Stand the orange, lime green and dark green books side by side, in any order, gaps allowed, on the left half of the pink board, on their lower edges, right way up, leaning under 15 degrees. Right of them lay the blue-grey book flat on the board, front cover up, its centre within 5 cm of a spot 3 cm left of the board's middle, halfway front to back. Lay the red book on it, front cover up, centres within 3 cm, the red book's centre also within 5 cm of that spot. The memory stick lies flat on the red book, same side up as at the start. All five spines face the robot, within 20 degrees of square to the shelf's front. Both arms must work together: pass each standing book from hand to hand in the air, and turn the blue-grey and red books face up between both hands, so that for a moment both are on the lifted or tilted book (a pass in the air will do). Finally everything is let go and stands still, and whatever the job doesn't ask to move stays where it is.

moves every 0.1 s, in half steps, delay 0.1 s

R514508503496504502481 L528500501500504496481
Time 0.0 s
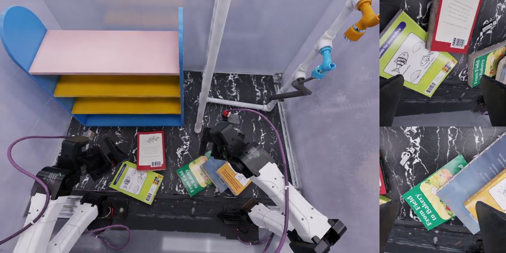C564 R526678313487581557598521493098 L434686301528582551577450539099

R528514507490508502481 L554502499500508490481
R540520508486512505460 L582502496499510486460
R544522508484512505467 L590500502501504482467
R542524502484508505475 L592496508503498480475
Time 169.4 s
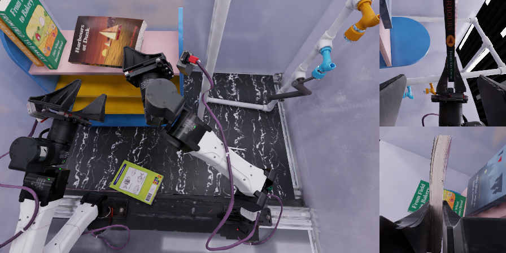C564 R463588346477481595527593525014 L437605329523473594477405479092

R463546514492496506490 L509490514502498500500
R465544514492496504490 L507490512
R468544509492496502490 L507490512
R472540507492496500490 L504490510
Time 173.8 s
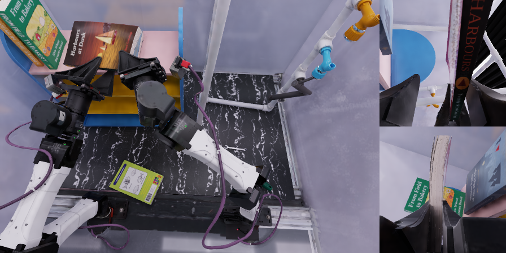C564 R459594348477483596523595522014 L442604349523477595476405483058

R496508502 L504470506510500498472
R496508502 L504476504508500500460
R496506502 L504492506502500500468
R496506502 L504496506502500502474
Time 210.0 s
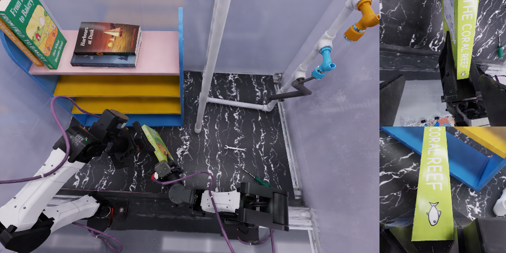C564 R476691309454505588583468546023 L461672304535590526580457542095

R520496503513508487490 L532490533516494503500
R520500503511508487490 L531490529516496501500
R520508501509508486490 L531490529514496501500
R518512501509506484490 L529492527514496501500
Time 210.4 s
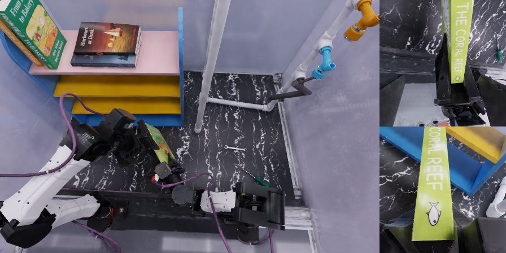C564 R477690310455500589583465543023 L464671306533590528580458542095

R518514501509506484490 L531490527514496501500
R518512501509506484490 L531492527514496501500
R516512499507506486490 L525492525514496499500
R514510499503506486490 L519492525514496499500
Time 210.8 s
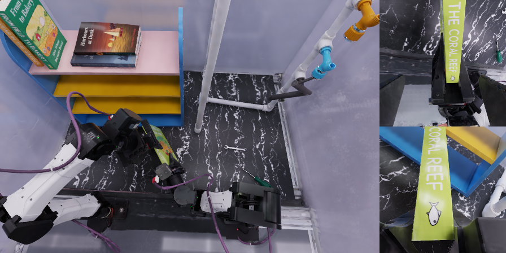C564 R478690310455498589583461541023 L467671306532590528581458541095

R512510499503506488490 L515492523514496499500
R510510500501504488490 L515492521514498499500
R510510498501504488490 L515492521512498499500
R508512498501504488490 L515492521512498497500
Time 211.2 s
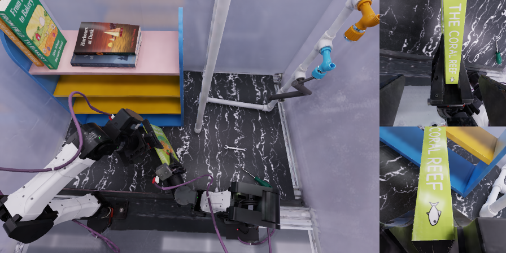C564 R479690310456498590583460539023 L467671306531590529581459541095

R506512498500502490490 L513492519510498498500
R504510498500502492490 L509496516508498498500
R502510498500500494490 L504498508
R500508498
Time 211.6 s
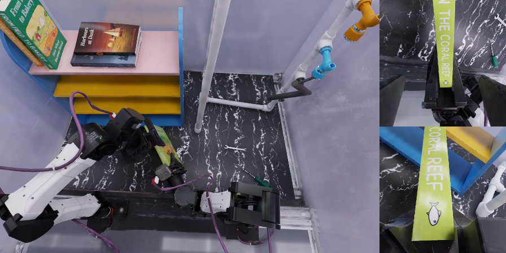C564 R480691310458498591582458538023 L469670309532588534580456540095

R498506498
R498504500 L498502498
L498502496
L498502496
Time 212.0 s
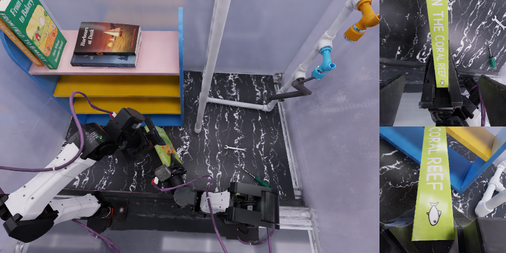C564 R480692310457499591581456538023 L469670310532588535580455540095

L498502496
L498502496
L498502496
L498502496
L498502496
L498502498
L498502498
L498502496
L498502496
L498502496
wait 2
L508524506
L517546515500502500500
L523566523502502500492
L529566529502500500492
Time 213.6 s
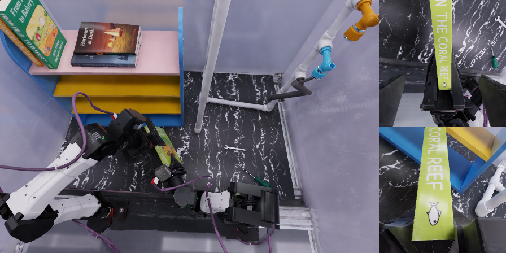C564 R480692310457499591581456538023 L469673309531589534581457540095

L532556533506500498494
L530540533506500496500
L525534529508500496479
L521528525506500496479
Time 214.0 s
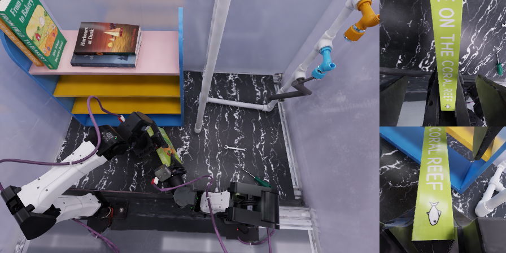C564 R480692310457499591581456538023 L472682312530589533581458541086

L519526521506500498485
L517526519
L515526517
L513524515
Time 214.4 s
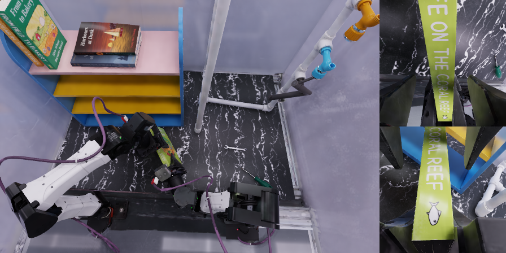C564 R480692310457499591581456538023 L474684314532589534580456540068

L511524514502500500472
L511522514502500500472
L509518512502500500460
L506516510502500500460
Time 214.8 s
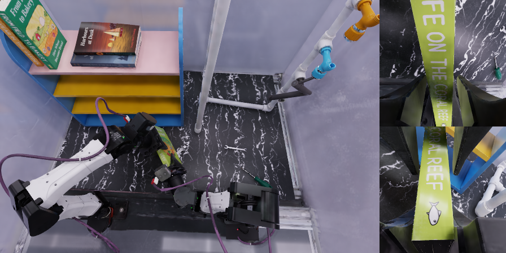C564 R480692310457499591581456538023 L475686315532589534580456540039

L504512508502500500464
L504512506502500500478
L504512506502500500478
L504512506502500500478
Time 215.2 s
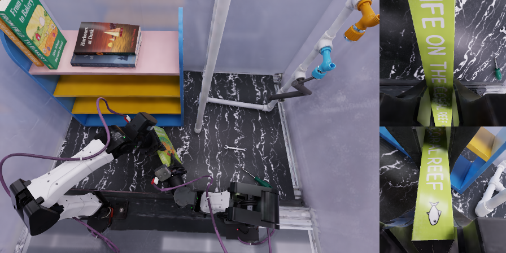C564 R480692310458499591581456538023 L475687315532589534580456540022

L502510506
R498496498 L502508506
R498494498 L500506504
R496494498 L500506502
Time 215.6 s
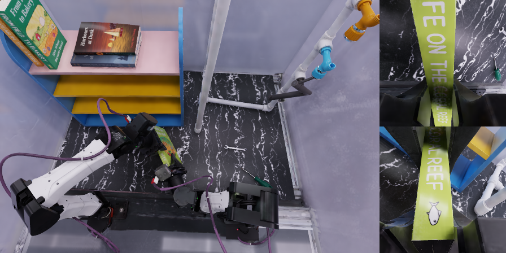C564 R481692310459500591581455537023 L475687316532588534580455540022

R496494498 L500506502
R496492498 L498504502
R496492496 L498504502
R496492496 L498504500
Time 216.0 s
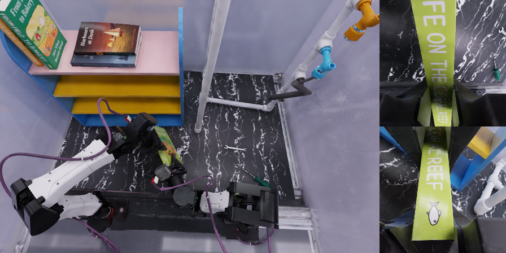C564 R481693311459500591581455537023 L476687316533588535580455540022

R496494496500498502533 L498502502
R496496496500498500533 L500500502502500500490
R503496484500498500540 L502494506504500498490
R513512473498500492530 L510470510510502492490
R530526449495502484540 L515454511511502485490
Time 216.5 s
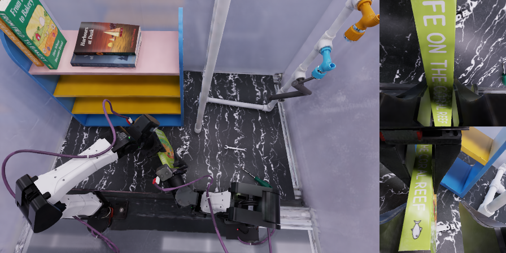C564 R479688309457495590584461538062 L474692315528591532582460541022

R547538432495504480529 L514452509511502485490
R555548441495508474513 L516452509511502485490
R563552441497512472500 L504436500518506489490
R567554443497516472500 L492418490524510495490
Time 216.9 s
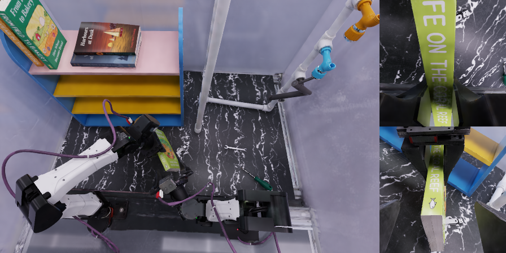C564 R480685299452493587583465543096 L474693316528591532582460541022

R564554453497516470500 L489416488526510495490
R555550475499516470500 L481392479532512497490
R546548502501518470500 L475372477538514494490
R541554510503516468500 L469364479542514496490
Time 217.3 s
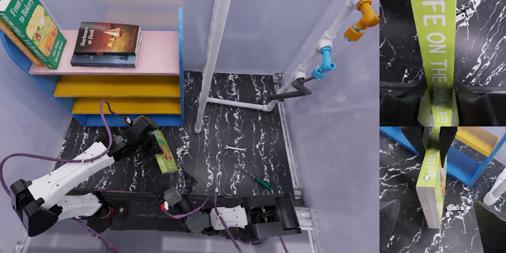C564 R484685291453494588584468543096 L472689313525590536586462535022

R534556506502512466500 L463354480546512496490
R532556504502510466500 L457356480548510498490
R530558505502510464500 L453364480546508500490
R528556503502508464500 L449366484546506502490
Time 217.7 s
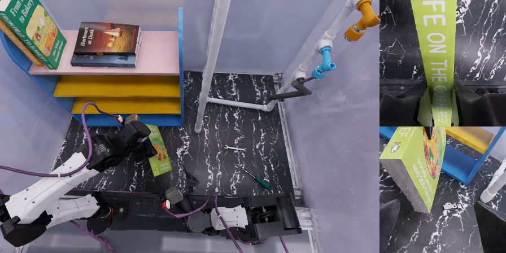C564 R486685291455494589586469541096 L467677309526584548589460522022

R528556503502508464500 L445364489548502502490
R524554503502506466500 L448368492546500502490
R516544501503506470500 L446364499548496500490
R508534502503504476500 L442360505550494500490
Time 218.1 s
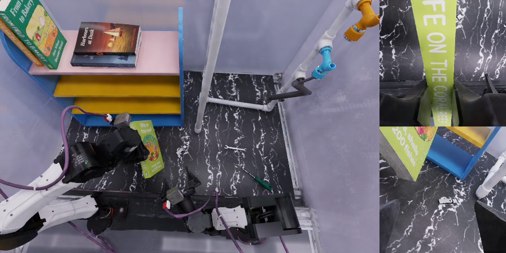C564 R488689291457497590584463539096 L462665306524577559592463511022

R504520500501502484500 L444364509548492500490
R502510500502500490500 L441362515550490500490
L437360521550488500490
R498498500 L433362525548486502490
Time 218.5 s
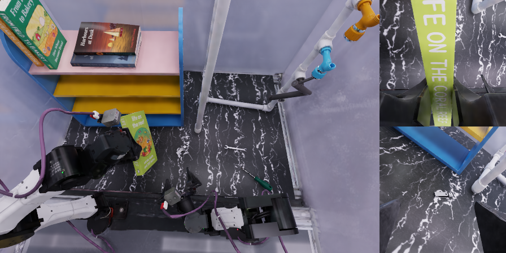C564 R489693292458500591581456538096 L457652307521567571594466504022

R498496500 L425362528546486504490
R496494500 L421368530544486506490
R496494500 L417376532543486510490
R496494498 L431402523532488506490
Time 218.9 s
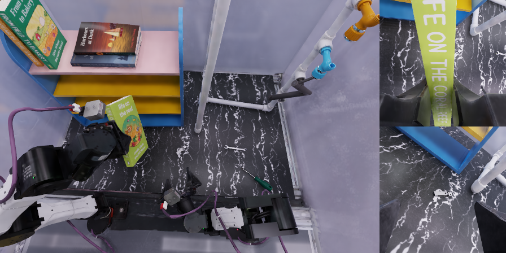C564 R489693292458500591581455538096 L451639310517556581595470501022

R496494498 L419406524530486507490
R496494498 L413406522528488509490
R496494500 L401398523530488509490
R496494500 L420408512528492503490
